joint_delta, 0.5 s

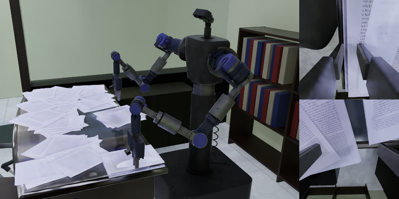R joints 119 -69 -67 -106 12 139 -3, 418 -474 99, 1 0 -100, -3 -100 0, 90. L joints 49 77 -77 -81 -25 117 -30, 544 396 41, 0 -4 -100, 1 -100 4, 20. Camera 934 1678 881, -32 -88 -34, -94 34 0

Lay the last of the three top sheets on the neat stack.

R497499500497500500501500 L464502494474489560482499
